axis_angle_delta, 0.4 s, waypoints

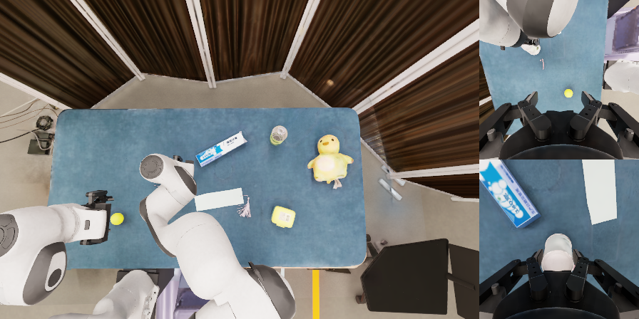R 479 100 73, 0 0 -100, -100 1 0, 58. L 332 246 317, 1 -2 -100, -100 -2 0, 85. Camera 435 -140 1048, 13 0 -99, 7 -100 1

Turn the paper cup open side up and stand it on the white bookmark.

right position: 0.2 0.3 1.6; rotation: 0.95 0.31 0.03 0.2
left position: 1.1 -0.1 0.3; rotation: -0.78 0.00 -0.62 4.0
